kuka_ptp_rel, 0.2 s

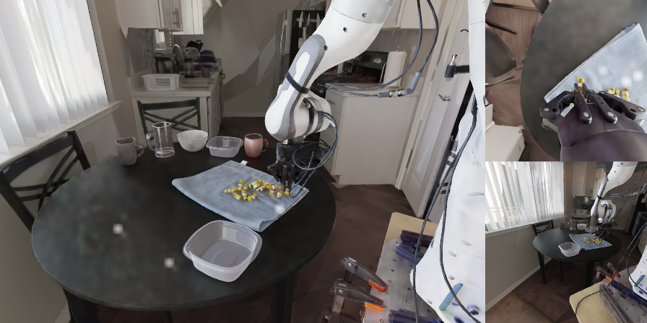R joints 11 17 -28 -141 15 155 20, 452 -156 67, -2 -2 -100, 75 66 -3, 15. Camera 139 568 509, 51 -75 -41, -83 -56 0

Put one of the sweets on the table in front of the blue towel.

PTP_REL {A1 -0.51, A2 -3.15, A3 -0.54, A4 -7.23, A5 -2.21, A6 4.72, A7 0.56}
GRIP(0.4)
